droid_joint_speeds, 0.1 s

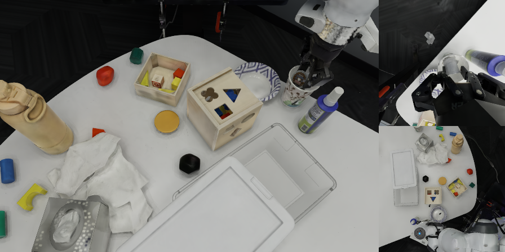R joints 31 38 1 -122 -2 161 115, 466 300 114, -1 1 -100, 99 14 0, 47. Camera 919 -13 704, -45 0 -89, -2 100 0

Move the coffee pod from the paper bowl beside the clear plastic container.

[-0.01, -0.45, 0.01, -0.26, 0.02, -0.18, -0.01, 0.47]
